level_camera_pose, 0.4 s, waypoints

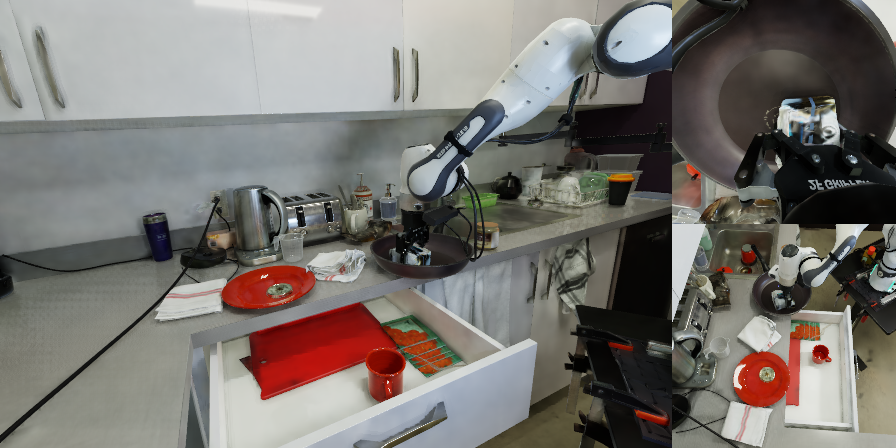R 211 353 849, -3 100 5, -75 1 -66, 80. Camera 381, -2 25 97, 100 7 0
R553588462497600505425501434080

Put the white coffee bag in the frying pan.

R553588462496600505426500432089
